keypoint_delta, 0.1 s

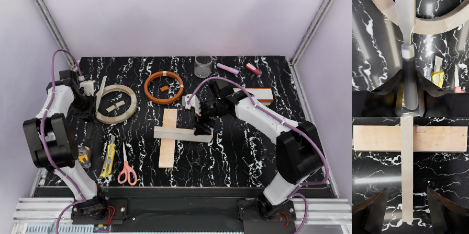R 62 825 464, -72 69 3, 4 0 100, 60. L -361 859 518, 11 96 27, 99 -9 -8, 19. Camera 949, -1 85 52, 100 2 0

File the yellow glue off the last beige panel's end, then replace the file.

R504496498501500495501502504 L480503513418506501457492497
